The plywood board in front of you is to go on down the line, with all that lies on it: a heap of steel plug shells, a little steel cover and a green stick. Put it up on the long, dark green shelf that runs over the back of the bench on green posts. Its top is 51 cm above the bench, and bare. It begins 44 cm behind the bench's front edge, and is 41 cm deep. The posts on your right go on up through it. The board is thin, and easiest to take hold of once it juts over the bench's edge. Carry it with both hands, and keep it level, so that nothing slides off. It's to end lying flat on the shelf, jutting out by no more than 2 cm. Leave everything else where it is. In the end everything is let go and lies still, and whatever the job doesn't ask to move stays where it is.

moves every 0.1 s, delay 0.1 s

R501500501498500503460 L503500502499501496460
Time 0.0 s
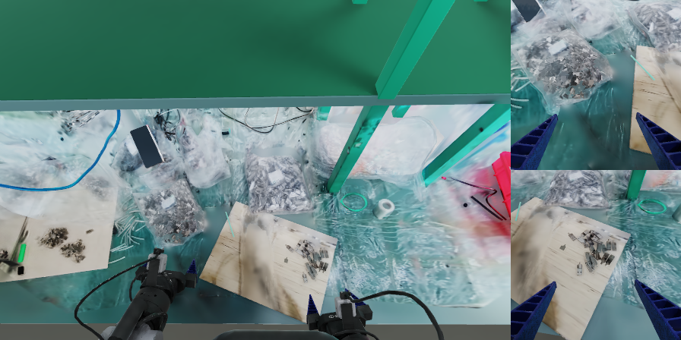C561 R556721276489558581599499515104e574657158 L444723301511558581599498487103e432679180

R502501502496501507460 L505501505499502492460
R505501506493502512463 L508502511497504486463e459498519
R506502508490503517482 L512503514494506480482e449496528
R509504511488505520493 L515504519492507476493
R511507511486507521500 L515506521489506472500
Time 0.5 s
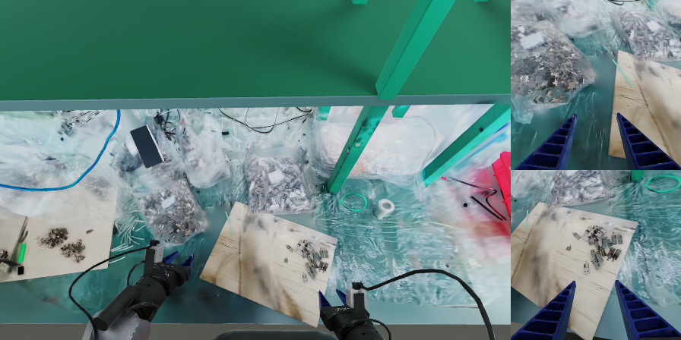C561 R557722277477564573596525509053e587657165 L451724305534558574593470481054e418678189

R513510513486509522500 L516509523485506472500
R514512513487510524500 L517512525483505473500
R515514513488512525500 L519514524481503474500
R515517513489513525500 L518516523479502477500
R513519511491514525500 L518515522481499481500
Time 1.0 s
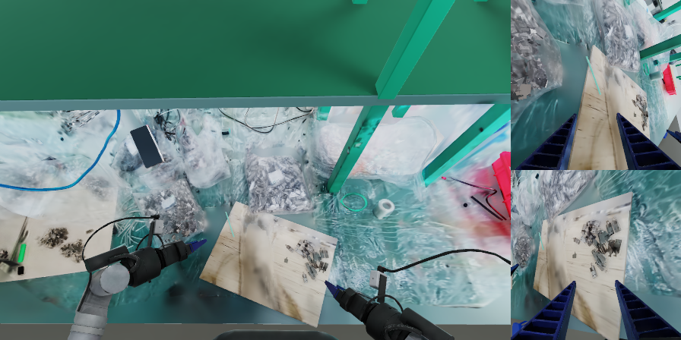C561 R561727283457564564573566482053e603656180 L462728316568551552563423492053e409678216

R513520509492515524500 L516515520482495486500
R508518506493513521500 L513515513484493490500
R507516506495512518500 L511513510487493493500
R505511504497508513500 L506510505491495495500
R504509501498505508500 L503506502494497497500
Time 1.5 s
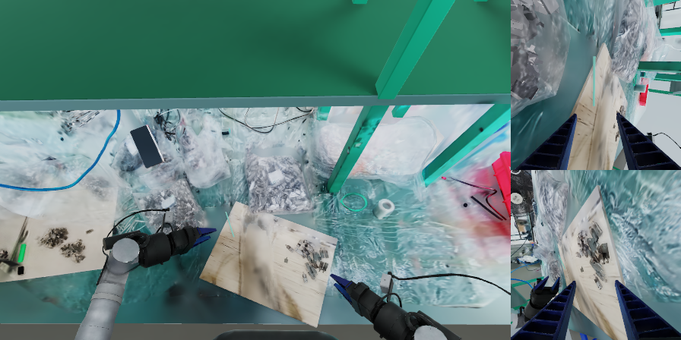C561 R565735287448552568536585462053e599664184 L468735323574549545545413521053e415678232

R502504501500503504500 L501504500497498499500
hold
hold
L501501498
L501501498
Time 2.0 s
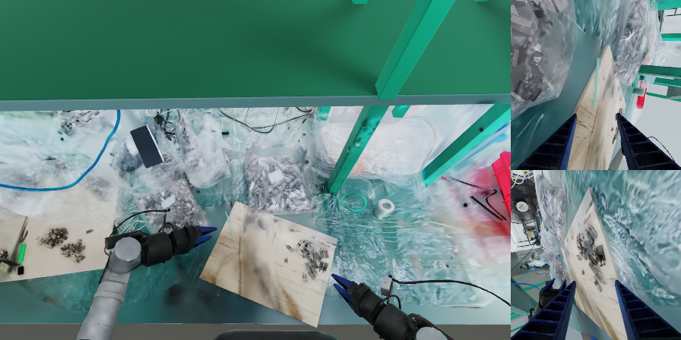C561 R566736287448550570530587460053e596667184 L469736324574550545543413525053e416678233

hold
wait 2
R498506499 L501506498
R496512499 L503512496
R493512497 L503512494
R491508495 L503508494
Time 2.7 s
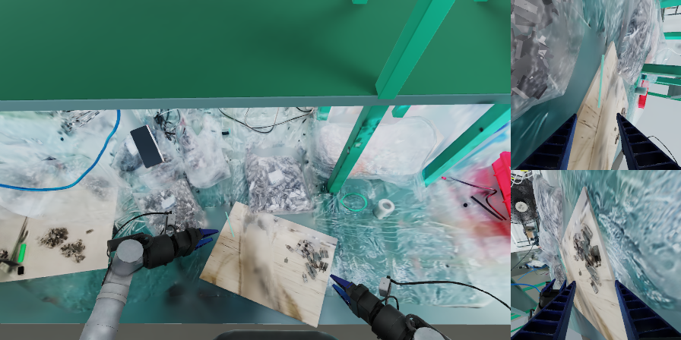C561 R565739287448549570529587460053e594668185 L470739322574550545543413525053e417679232

R489504493 L504504492
R489502491 L505502490
R485501489 L507502487
R482500488 L509501485
R487498489 L505500483499500500500
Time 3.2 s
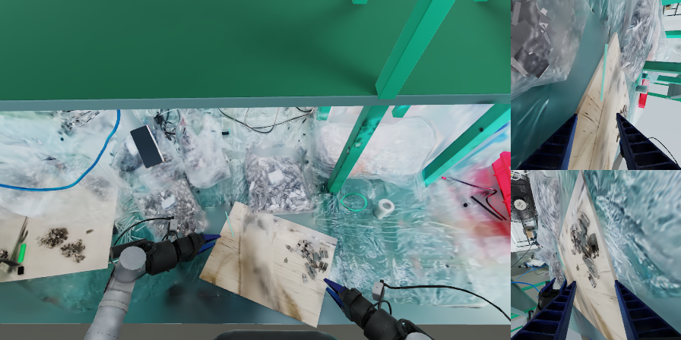C561 R560740284449550570530587460052e592668182 L471740319573550546543413525052e417681227

R489496489499498501500 L503499480499500499500
R490496490499497502500 L503499477499499499500
R490497491500497502500 L502499475499498499500
R490497491500497502500 L502499474499499498500
R490497491500498502500 L502499474499499498500
